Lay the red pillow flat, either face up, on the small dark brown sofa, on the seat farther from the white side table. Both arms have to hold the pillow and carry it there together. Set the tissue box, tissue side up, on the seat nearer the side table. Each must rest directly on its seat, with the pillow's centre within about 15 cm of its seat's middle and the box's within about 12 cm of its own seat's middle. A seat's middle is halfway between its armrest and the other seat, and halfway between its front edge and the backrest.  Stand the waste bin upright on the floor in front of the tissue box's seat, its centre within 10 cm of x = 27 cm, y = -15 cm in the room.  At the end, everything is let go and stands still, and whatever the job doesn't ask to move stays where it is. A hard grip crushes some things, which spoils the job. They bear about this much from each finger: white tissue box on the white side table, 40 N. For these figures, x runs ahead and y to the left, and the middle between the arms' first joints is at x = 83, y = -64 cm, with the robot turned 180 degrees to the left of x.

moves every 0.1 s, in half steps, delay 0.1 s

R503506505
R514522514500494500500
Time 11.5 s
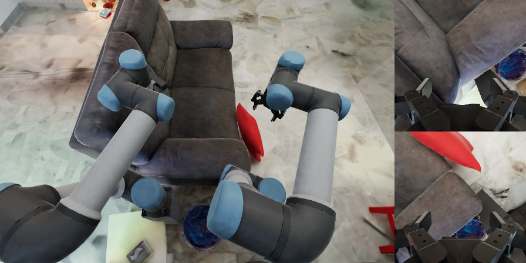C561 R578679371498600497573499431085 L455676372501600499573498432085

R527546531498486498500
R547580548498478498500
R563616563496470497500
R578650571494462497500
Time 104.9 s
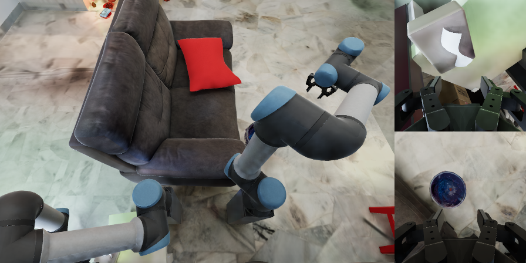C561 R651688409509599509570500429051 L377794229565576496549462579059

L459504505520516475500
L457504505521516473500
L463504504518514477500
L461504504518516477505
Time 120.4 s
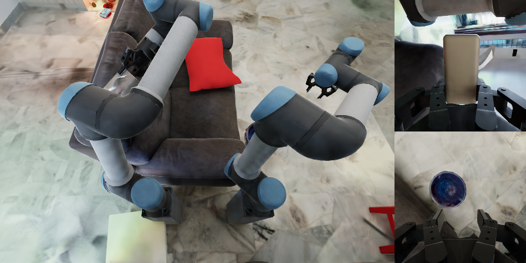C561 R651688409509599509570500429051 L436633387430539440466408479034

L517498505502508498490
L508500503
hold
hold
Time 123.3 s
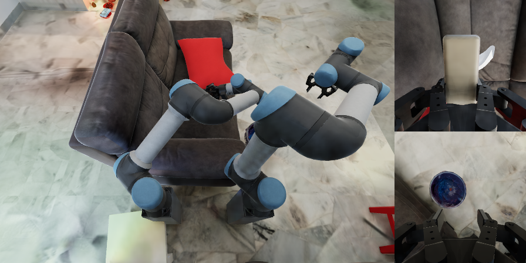C561 R651688409509599509570500429051 L517748460410539519462408508034

L545598507501516504490
L526564502500510502490
L512540500
L504524499
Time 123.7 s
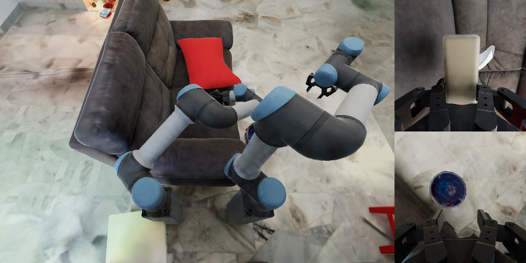C561 R651688409509599509570500429051 L523758461411538525463408510034

L498516498
L496514497
L495512495
L496510497
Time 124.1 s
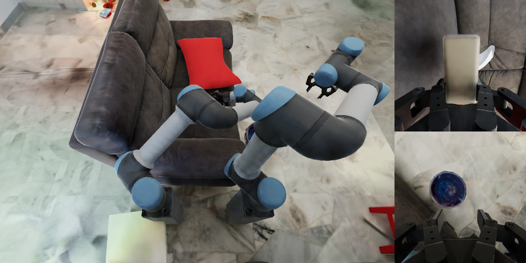C561 R651688409509599509570500429051 L523760461411538525463408510034

L496506497
hold
hold
hold
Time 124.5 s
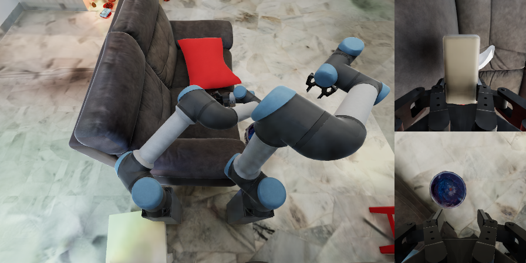C561 R651688409509599509570500429051 L523761460411538525464407511034

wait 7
L500508500
L500520500
L500532500
L500544500
L500550500
L500554500
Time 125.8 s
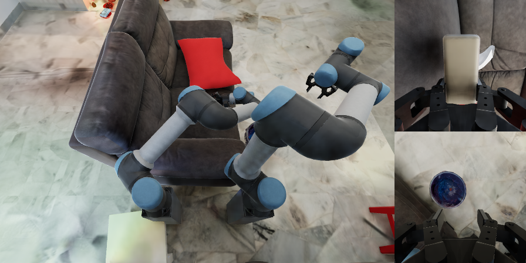C561 R651688409509599509570500429051 L523764460411538525464407511034

L502548500
L502540502
L502534502
L502526502
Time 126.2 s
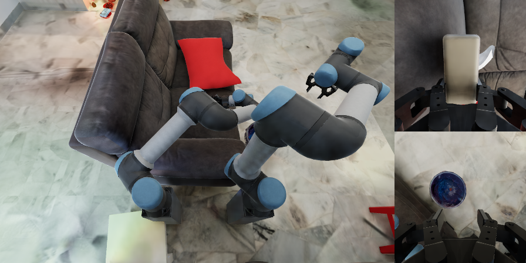C561 R651688409509599509570500429051 L523769460411538525464407511034

L502520502
L502514500502500500526
L500510500502500500526
L500506500500500500526
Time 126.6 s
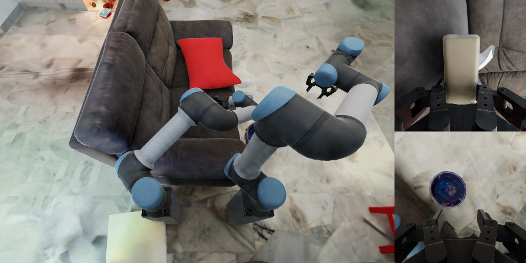C561 R651688409509599509570500429051 L523771460411538525464407510034

L502504502500500500526
L502504502500500500524
L502504502500500500509
hold
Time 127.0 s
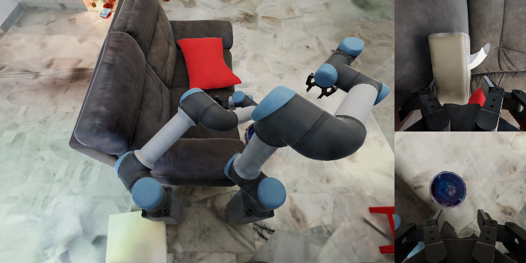C561 R651688409509599509570500429051 L523772460411538525464407510060

hold
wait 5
L511500496497500493500
L521502493496500485500
L534504489494500477500
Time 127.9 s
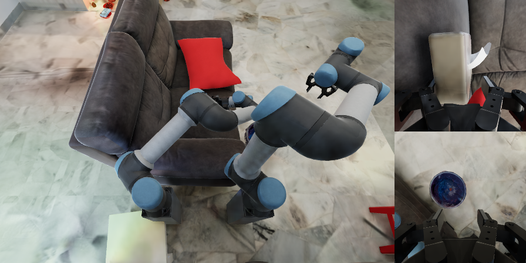C561 R651688409509599509570500429051 L523772460411539525463408511060

L534502489494500477500
L540500488494500475500
L545496487494500475500
L547494485492500474500
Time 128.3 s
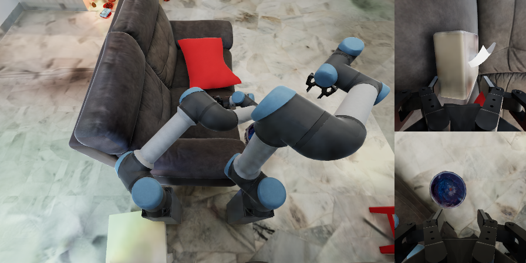C561 R651688409509599509570500429051 L527773459415548523454412513060

L551492484492500472500
L543492487493500479500
L538484488495500479510
L534474489495500481510
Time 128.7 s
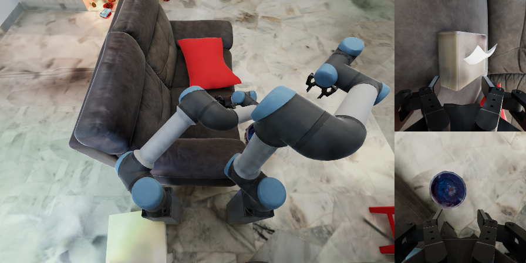C561 R651688409509599509570500429051 L532773458421557521445418515060

L532466489495500481510
L532460489495502481510
L534458489495502481500
L534456489495502481500
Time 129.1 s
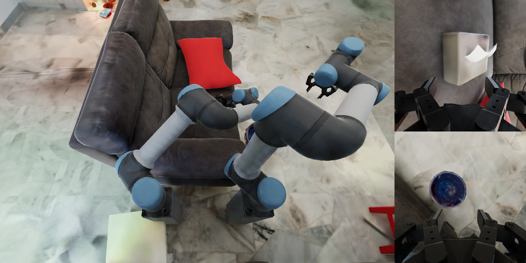C561 R651688409509599509570500429051 L536770457425563520439422517070

L530462491496500485500
L524460492496500485515
L517456493496500485515
L515452494496500485515
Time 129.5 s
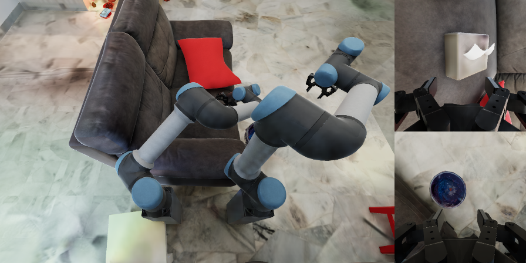C561 R651688409509599509570500429051 L539766456429568519435427518070

L513448494496500485515
L511446496496500485506
L509446495496500485500
L507446497496500485500
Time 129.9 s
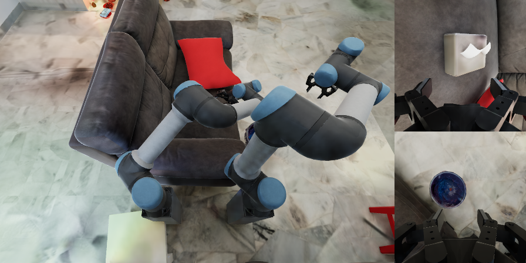C561 R651688409509599509570500429051 L541760456433572518430431520085

L507450497496500485500
L504462499498500489500
L502472498499500492500
L500482498
